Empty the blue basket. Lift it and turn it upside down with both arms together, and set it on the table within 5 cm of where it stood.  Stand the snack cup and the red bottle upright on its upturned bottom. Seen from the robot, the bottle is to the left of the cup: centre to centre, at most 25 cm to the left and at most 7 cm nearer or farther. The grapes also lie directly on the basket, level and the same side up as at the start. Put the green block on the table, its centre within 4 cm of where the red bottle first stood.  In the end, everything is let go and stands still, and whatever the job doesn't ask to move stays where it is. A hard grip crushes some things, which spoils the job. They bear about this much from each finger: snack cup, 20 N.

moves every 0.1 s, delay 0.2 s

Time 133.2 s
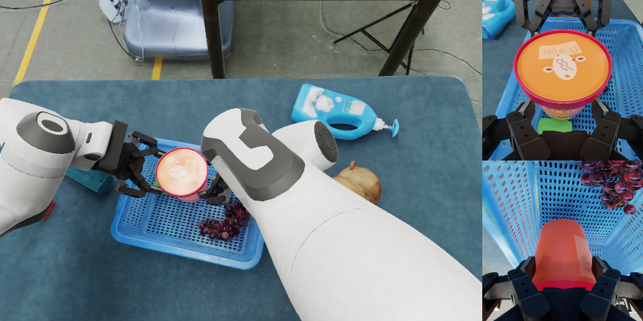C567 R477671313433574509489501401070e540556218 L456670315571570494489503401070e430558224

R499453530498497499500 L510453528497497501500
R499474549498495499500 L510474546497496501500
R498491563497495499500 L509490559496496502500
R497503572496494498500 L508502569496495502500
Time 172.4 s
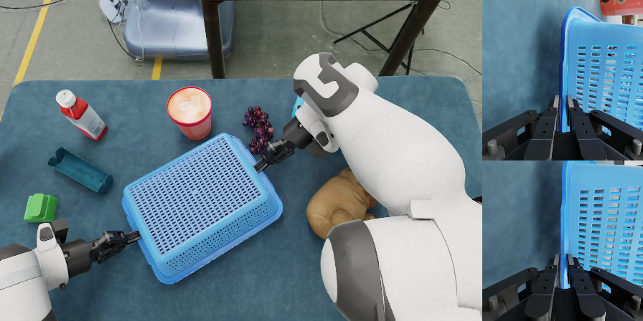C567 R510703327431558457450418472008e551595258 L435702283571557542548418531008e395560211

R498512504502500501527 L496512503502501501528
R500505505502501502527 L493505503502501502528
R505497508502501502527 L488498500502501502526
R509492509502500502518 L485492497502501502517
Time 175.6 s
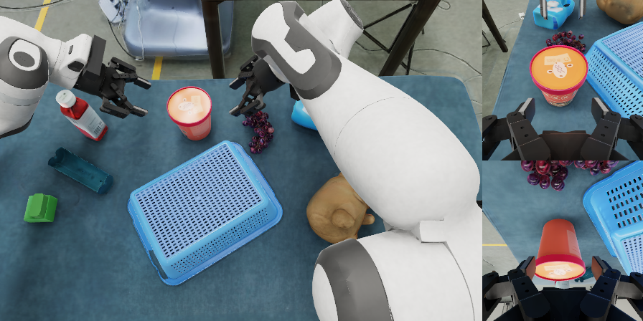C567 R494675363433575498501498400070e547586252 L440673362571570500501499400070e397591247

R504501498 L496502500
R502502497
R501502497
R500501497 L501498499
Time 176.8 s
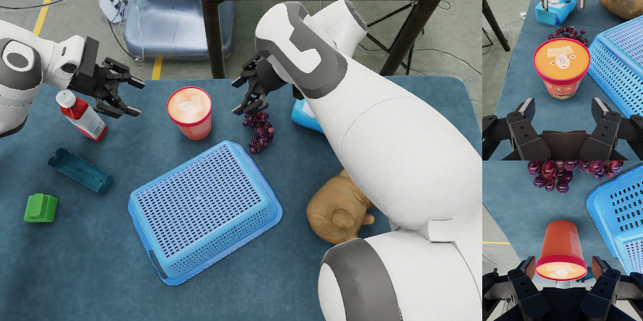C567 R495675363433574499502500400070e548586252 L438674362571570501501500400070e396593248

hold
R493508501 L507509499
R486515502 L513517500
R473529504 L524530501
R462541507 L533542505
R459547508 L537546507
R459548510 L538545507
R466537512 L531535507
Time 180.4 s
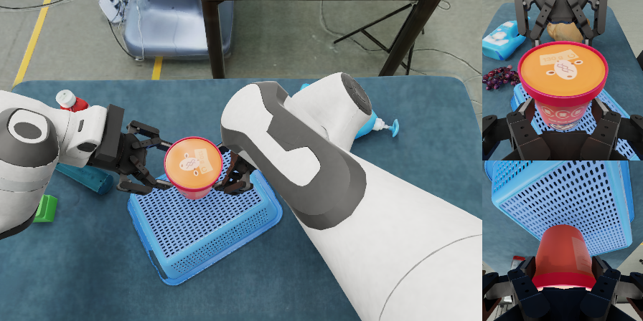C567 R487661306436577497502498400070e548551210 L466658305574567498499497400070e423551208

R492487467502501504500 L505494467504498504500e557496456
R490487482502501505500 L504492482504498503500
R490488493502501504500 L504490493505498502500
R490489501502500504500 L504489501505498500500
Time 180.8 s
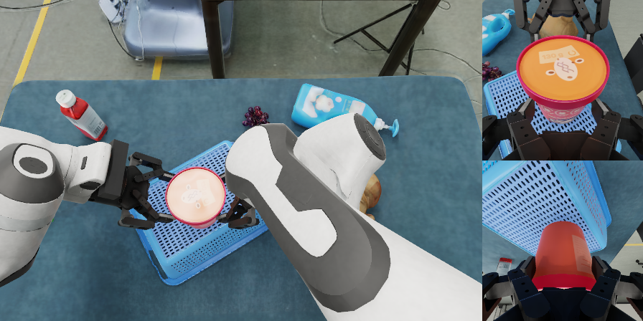C567 R489661293436577498502498400070e549548199 L467660292571570497500496400070e438548198

R490490504502500504500 L504488505505499499500
R489491506501500504500 L504488506504499499500
R489492506501500504500 L504488506504499499500
R490492505501500504500 L504489505504499499500
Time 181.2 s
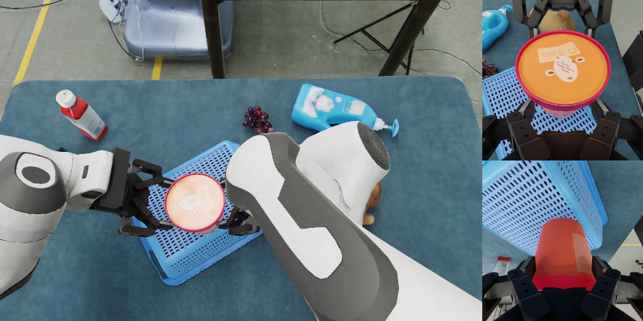C567 R489660292436577498502499400070e550547196 L467660291570571498500497400070e442548195

R491494504501500503500 L505491504503499499500
R492495502 L506494502
R493497501 L507498500
R493498500 L507500500
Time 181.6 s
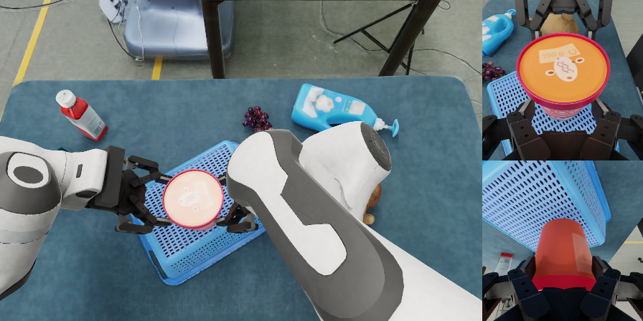C567 R488659293434575500501501400070e550547196 L466657293570571502501501400070e443548193

R493499499 L507501500
R494499499 L507501500
R494499499 L507501499
R494499499 L507501499
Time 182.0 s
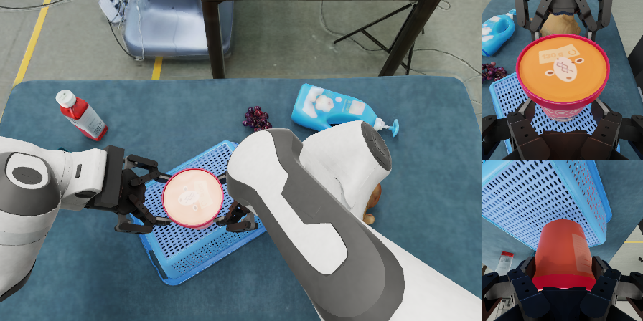C567 R488659294434575500501501400070e550547197 L466657293570572502502501400070e444548193

R494499499 L507501499
R494499499 L507501499
R494499499 L507501500
R494499499 L507501500
R494499499 L507501500
R489505500 L503507500
R485511501 L498513501
R485517501 L498519501
R486522501 L500525501
R489522501 L501525501
R492521501 L503524502498501498500
R497516501 L501519502498502498500
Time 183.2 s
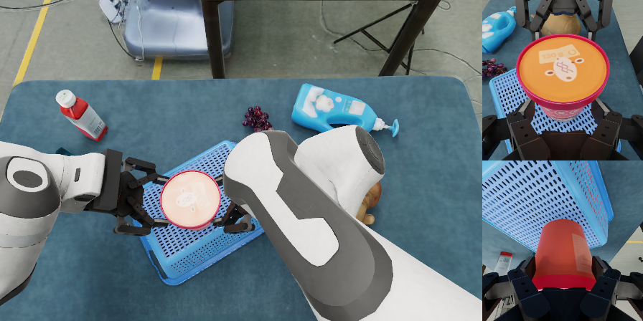C567 R486662293433575500501501400070e549548199 L465661292570572503503502400070e442548194

R501512501 L498515503
R505508501 L494511503
R509507501 L490509503
R517500501 L484499503
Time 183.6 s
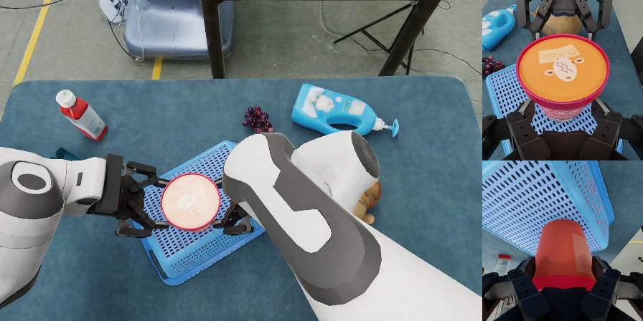C567 R486664293433574500501501400070e549548201 L464663292571571503503501400070e440548196

R525492500 L477490503
R541480503500497499515 L463477510499503503495
R555469505501494498515 L449468516500504506495
R555480525506480492512 L437475535502508513500
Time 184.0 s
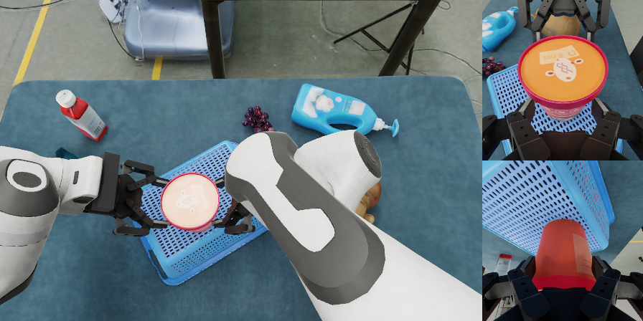C567 R490662294433574499502501400077e550548200 L460659294571570502501502400067e438548196

R549496543511467488500 L431486551502510518500
R538515560515457484500 L431496565503512521500
R529532572515452482500 L433504577503513520500
R526544579515450482500 L434509585504513518500
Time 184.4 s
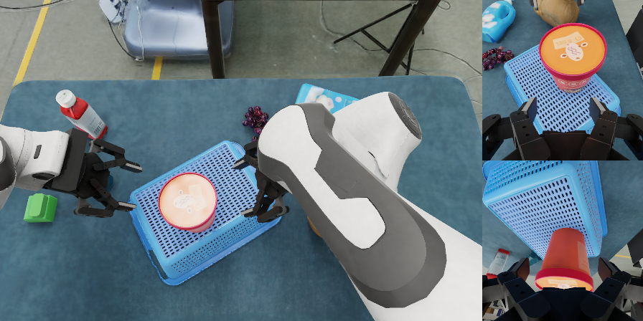C567 R500655302440580494528513405085e551549203 L444653302557582498490505401065e433548199

R526549582514449481500 L434512590505512517500
R525548583514449481500 L434515593506511517500e429543571
R525545584515449480500 L433517593506511517500e443549572
R525542584516449480500 L432518592506511519500
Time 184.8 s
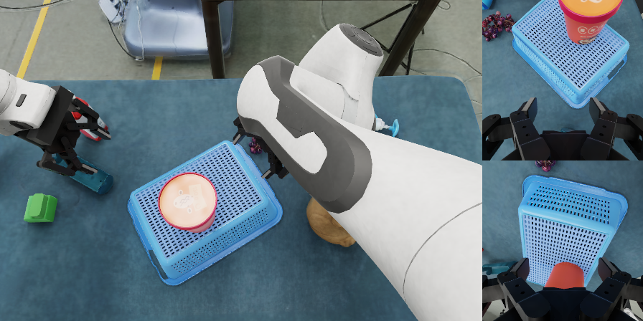C567 R505665322462591486573521435085e549557223 L425651321536593495473505404065e417553212

R527540583516449480500 L430519589505511520500
R527536576515454481500 L433519581504510519500
R527534570513459482500 L435520575503508518500
R526529559511467485500 L443522562502506514500
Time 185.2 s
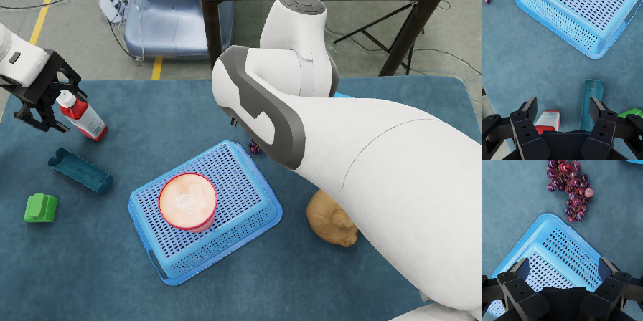C567 R507674343484598491598514484085e545570239 L408651344515599499458505410065e407564227

R525525551510474487500 L450523552501505512500
R523518537507484490500 L461524535500503507500
R521513526504491493500 L469523522499501504500
R520510518503496494500 L474523513
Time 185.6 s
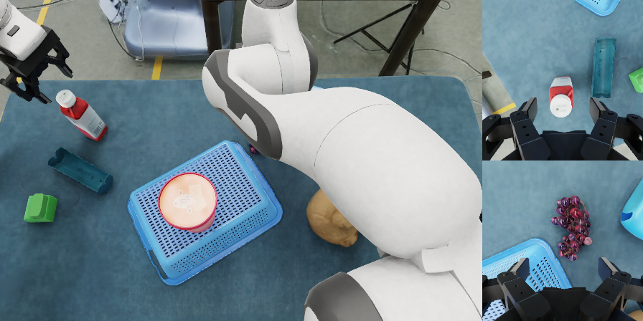C567 R509680355495600498599505515085e543578247 L398651358502600501451502413065e405573237

R520508514502498494500 L475522508
R520508512502499494500 L476522506499500503500
R519508511501500495500 L477522505499500503500
R516509509501501496500 L481522504
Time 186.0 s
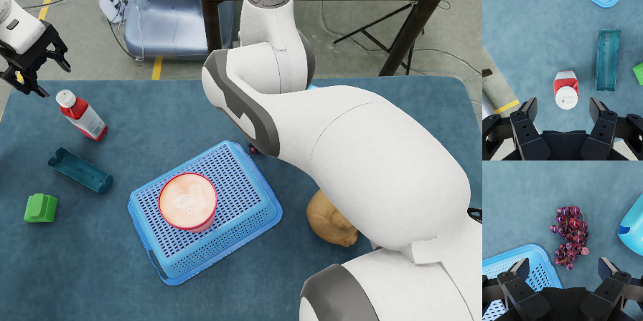C567 R509680358496600499598504519085e542581248 L396651360502600501451502413065e405576240

R511507506 L488518503
R506504503 L494511503
L498504502
R499498500 L500498501
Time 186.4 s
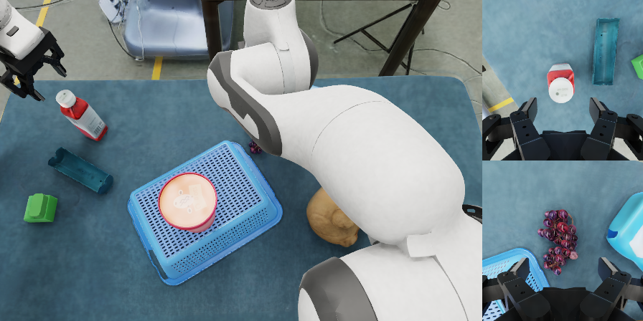C567 R514683360500600500598500519085e542582249 L391657361500600499451499413065e403579242

R499497500 L502495500
R499498499 L502495499
R499499498 L502497498
R499499498 L501499497
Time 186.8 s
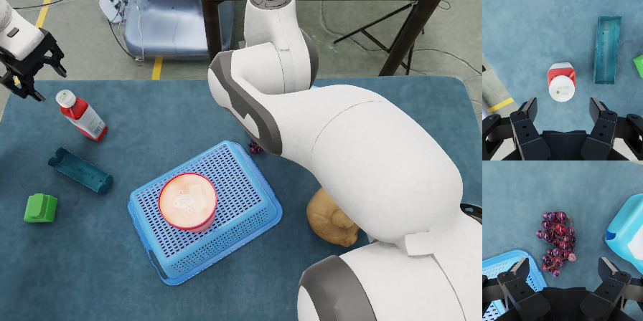C567 R514682361500600500598500519085e542583250 L391657362500600500451500413065e403580243

R499499498 L500499497
R499499498 L499500497
R499499498 L500500497
R500499498 L500500497
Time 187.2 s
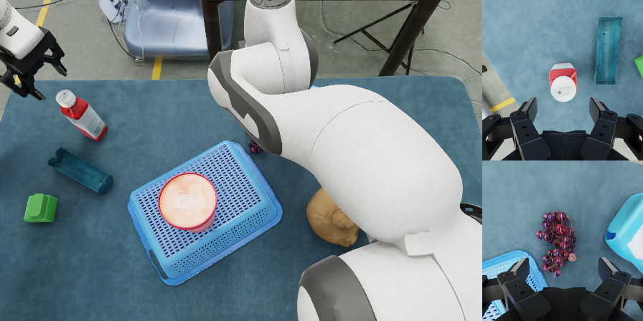C567 R513682360500600500598500518085e542583250 L391656362501600500451500413065e403580243

R500499498 L501500497
R500499498 L501500498
R500499498
R500499498
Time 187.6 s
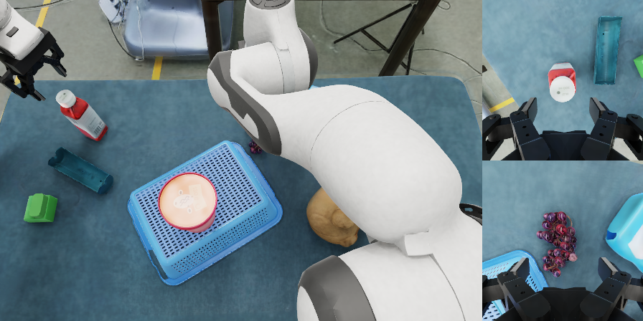C567 R513682360500600500598500518085e542583250 L391656361500600500451500413065e403579242

R500499498
R500499498
R500500498
R500500498
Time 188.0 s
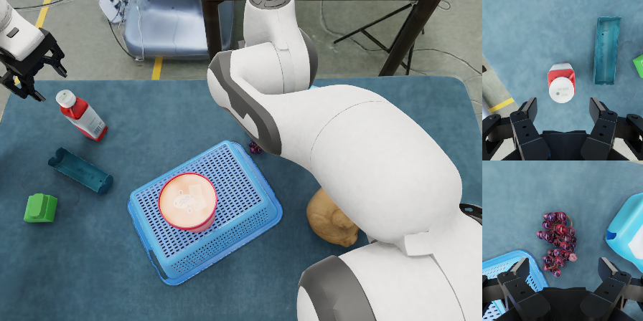C567 R513682360500600500598500518085e542583250 L391656361500600500451500413065e403579242

R500500498
hold
hold
hold
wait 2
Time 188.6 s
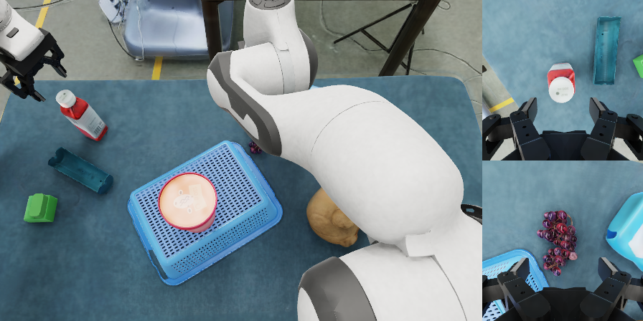C567 R513682360500600500598500518085e542582249 L391656361500600500451500413065e403579242

R500511500500499500500 L501506502
R500522500500498500500 L503513504
R499542501500497500500 L504524505
R499559502500496500500 L504534506
R499564504500496500500 L503537505
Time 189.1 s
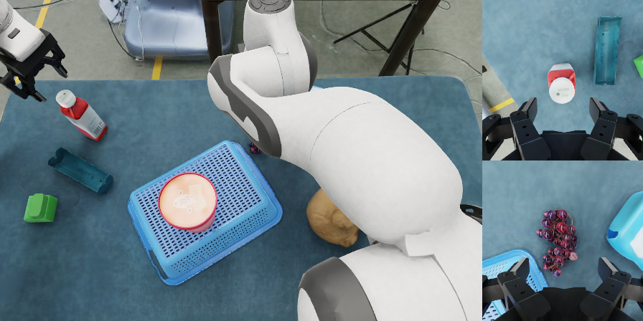C567 R513687359500600500598500519085e542584251 L392659361500600500450500413065e402580242

R499563505499496500500 L502536505
R499550507500497501500 L501530505
R499538509 L501525505
R499523510500498501460 L501516505500499501460
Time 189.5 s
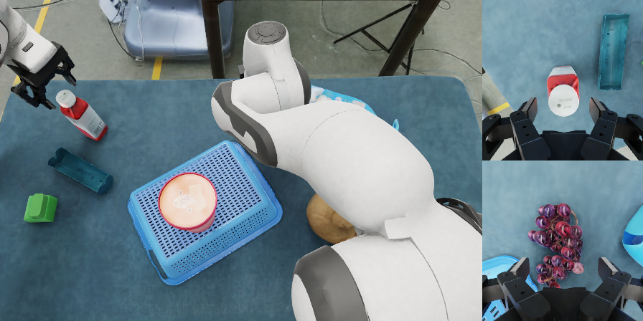C567 R513703357501600499598499520085e542588253 L392667361501600500450500413065e402581243

R500512510500498501460 L501510505500499501460
R500506511500498500460 L501506505500499501460
R500504512501498500460 L500505505500499501460
R500505511501498500460 L500505505500499501460
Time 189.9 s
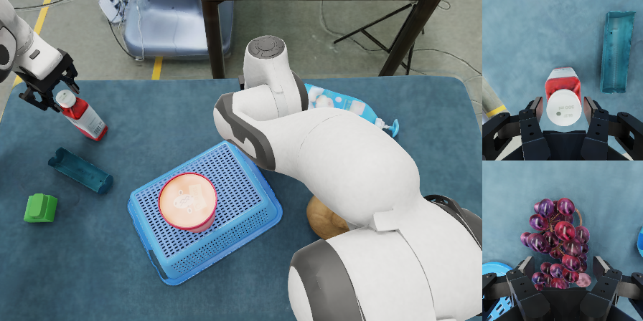C567 R513707357500600499598500521063e541591255 L393670361501600500450500413041e401582244

R500506510500498501460 L501506505500498501463
R500501509500498501460 L501496505500499501463
R500494508500498501460 L501485504500499500463
R500482505499499500460 L500465504
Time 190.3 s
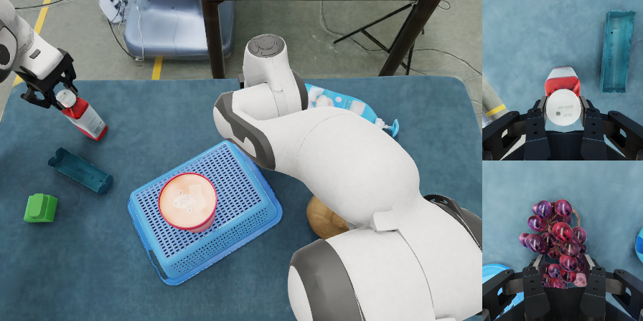C567 R513707359500600500598500522046e541592255 L393670361500600500451500413037e401582244

R501470502 L499444503
R501455500 L499425501
R501443498 L501413498
R501435495 L512412486
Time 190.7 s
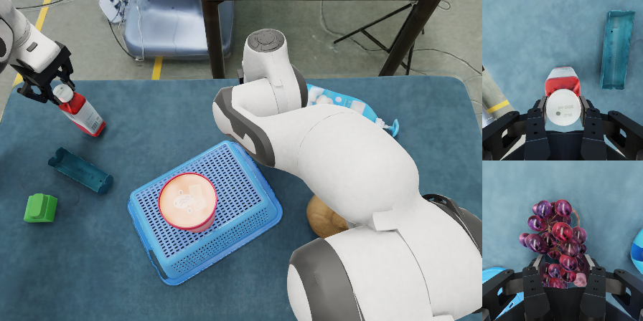C567 R512703361500600501598499522046e541591255 L392663363499600501452500412037e403581244

R502432493 L521417476
R500433487 L536440455498502498490
R497437481 L547462438498502498490
R489450466 L553480423497501498490
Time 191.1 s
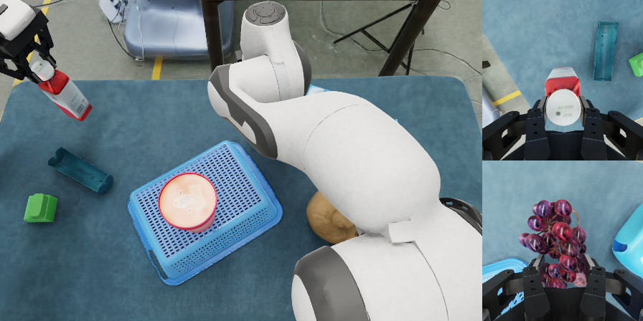C567 R512684362501600502597499522046e542584251 L397639360499600502452501412037e407573238

R482462451 L554491413e537434422
R477477436 L551496409e546439417
R475486427 L549496407
R474491424 L547494407501499503490
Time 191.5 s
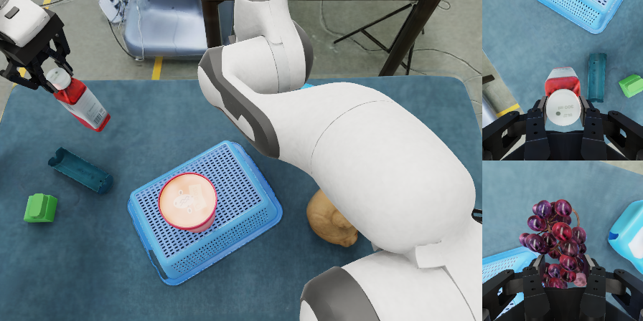C567 R508675356500600501597500524046e542577245 L414637345503600499450501413037e414561226

R474492424 L545492408501499504490
R476492425 L545492410502499504490
R479492427501503500490 L546492413502500503490
R484494436501503500490 L543493420503500503490
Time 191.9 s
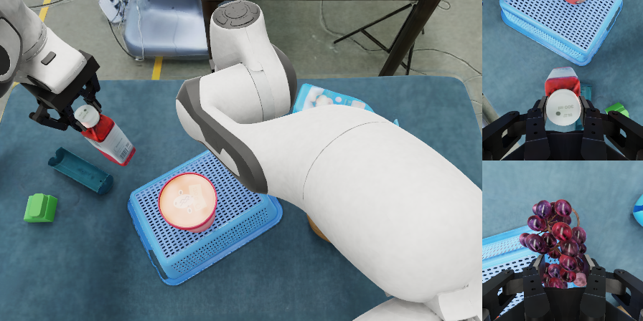C567 R498674338500600499597500525046e541568236 L431637323503600497451499413037e428551207

R489497444501503501490 L541494427504501503490
R496502460501504501490 L527500447504502502490
R501506473501504501490 L516507465504502502490
R504504483501504501490 L506506481503502501490
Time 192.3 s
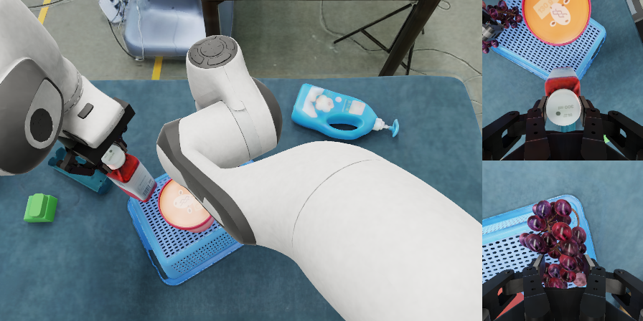C567 R492675324501600499597499526046e540562229 L445637303501600497453498412037e441547190

R504500488501504501490 L502504491503502500490
R504497491501504501490 L502499496502502499490
R504495492501503501490 L504495498502503499490
R504494492501503501490 L504492499502503498490
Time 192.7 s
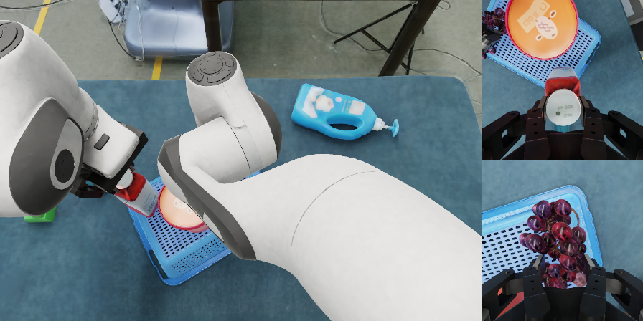C567 R493677321501600499597500525046e540561227 L446641299499600498453498412037e445547184

R504494492501503501490 L505492499502503498490
R504494492501503501490 L503492499502503499490
R503495493 L501494498
R502497495 L500496498
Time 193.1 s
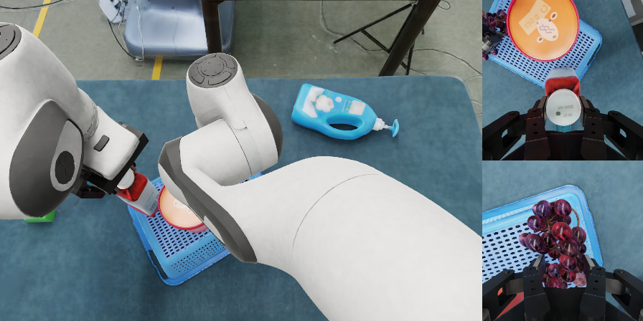C567 R493677321500600500597500524046e541560226 L447640299500600499452500412037e445547183

R500499498 L499499498
L499502498
R498502501 L499502499
R498502502 L500502499
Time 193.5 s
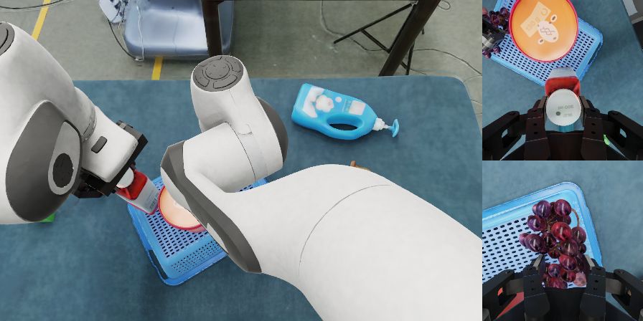C567 R494675319500600500597500522046e541559224 L447638299500600501451501413037e446548181

R498502502
R498502502
R498502502
R499502502
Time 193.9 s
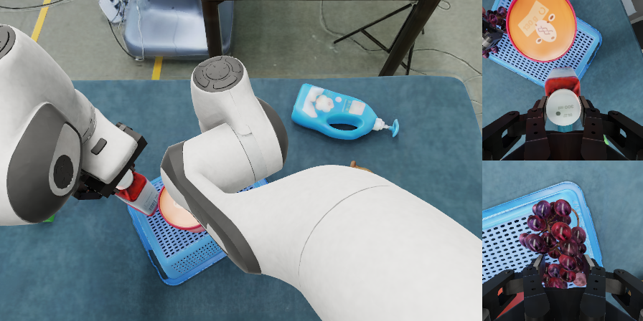C567 R494676319500600500597500522046e541558224 L447639299500600500451500413037e447548181

R499502502
R499502502
R498507505 L501506504
R497513508 L502512508
R497517508 L502516508
R497519507 L501520508
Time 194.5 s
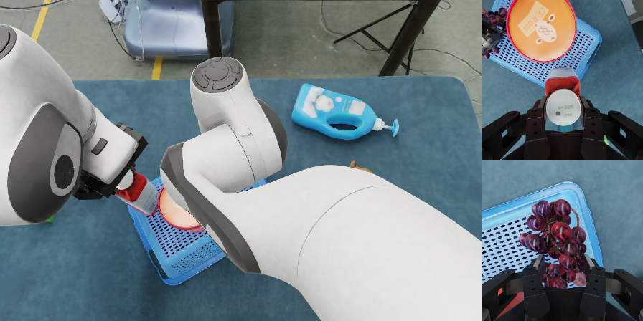C567 R494677319500600500597500522046e541559225 L447639299500600500451500413037e447548182

R498516506 L500519507
R498512506 L499517506
R499507506 L498512505
R499509504 L498509505
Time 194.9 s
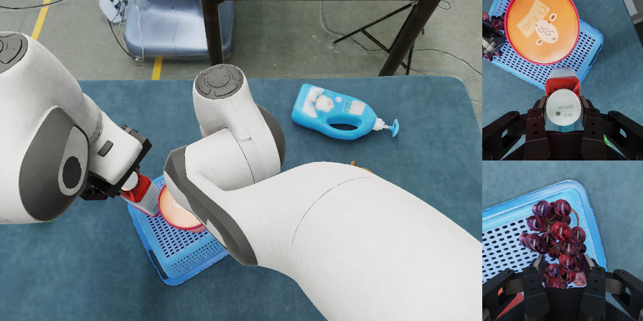C567 R493681320499600500597501522046e540560227 L448644299501600499450500413037e446547184

R499509504500500499539 L498506505501499501528
R499509504500500499539 L498506505501499501528
R499509504500500499539 L499507505501499501528
R500508504499500499532 L499507504500499501520
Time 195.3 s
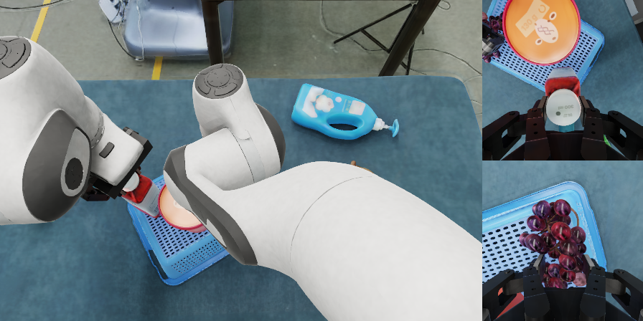C567 R493681320499600500597501522053e540561227 L448644300501600500450500413045e445547184

R501493503500500499523 L499499501500499501511
R501479502500500499514 L499490498
R504455498500500499505 L496470494
R507435491 L493453490
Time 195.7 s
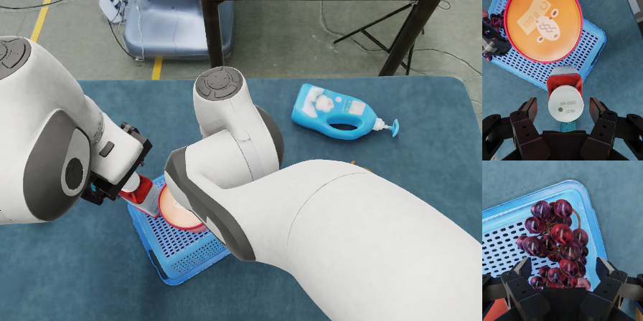C567 R492682321499600500598501522085e540561227 L447644300501600500450501413065e445547184

R518425481 L483443482
R528422473 L475441477
R532438470 L476453476
R533455469 L481466478
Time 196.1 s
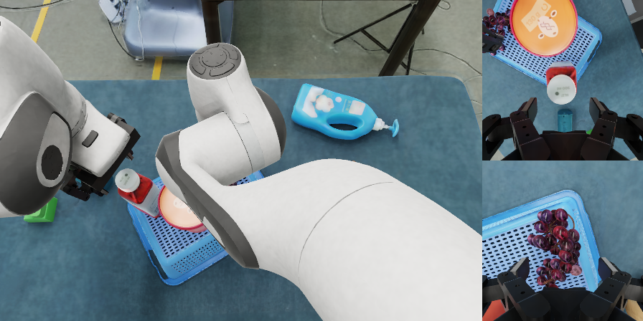C567 R494666321500600502598500521085e542557221 L443632299499600501452500412065e447548180

R526476472498498500500 L492481483
R517491476497498500500 L499491487498502498500
R510498480497498500500 L504496490498502498500
R507499483497498500500 L504497491498502497500
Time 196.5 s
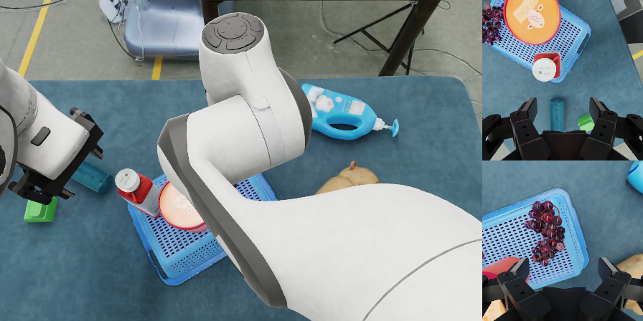C567 R501655318500600503598500520085e545552213 L437624295498600502453500412065e449549175

R506498486497498500500 L504497492498502497500
R506496487498498500500 L504497492498502498500
R506495488 L504497493
R505495491 L503496495
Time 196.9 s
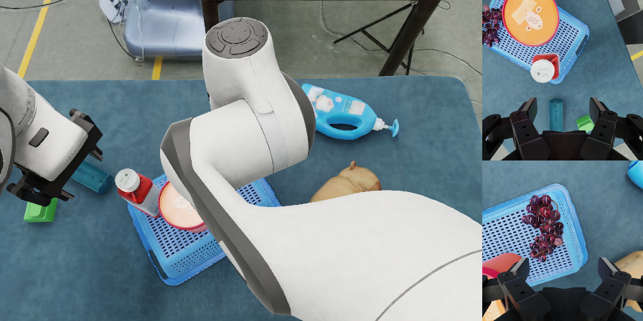C567 R501656316500600501598500521085e546552211 L437624294499600500452500412065e449549175

R502496494 L502497497
R500498497 L501498499
hold
R499502501
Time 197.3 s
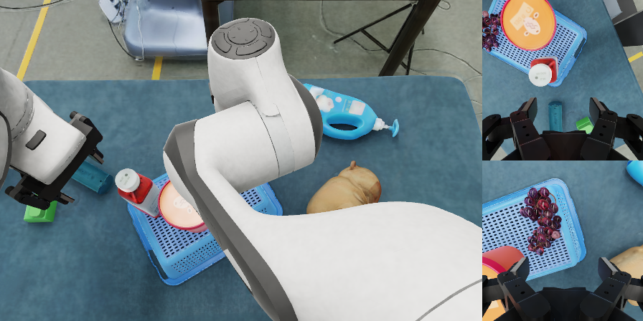C567 R503654314500600500598500522085e546551209 L438623293500600500451500413065e450549174

R499502502
R499502502
R499502503
R499501503
R499501503
R499501503
R499501503
R499501503
R499501503
R499501503
R499500503
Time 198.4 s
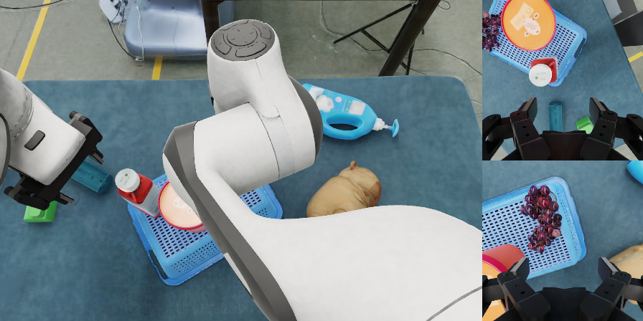C567 R503654313500600500597500522085e546551209 L438623293500600500451500413065e450549174

R499500503
R499499503
hold
hold
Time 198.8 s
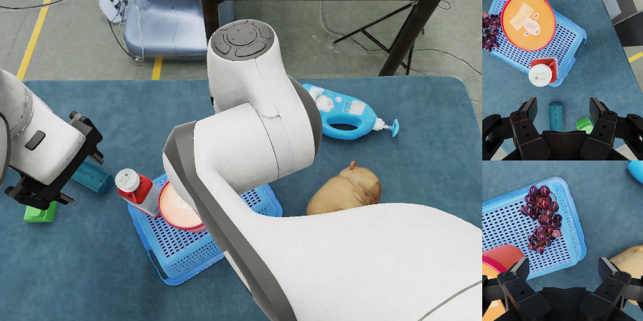C567 R503654314500600500597500522085e546551209 L438623293500600500451500413065e450549174

hold
hold
hold
hold
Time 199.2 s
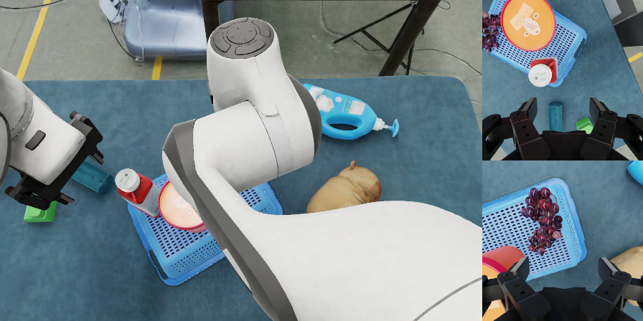C567 R503654314500600500597500522085e546551210 L438624293500600500451500413065e449549174

done
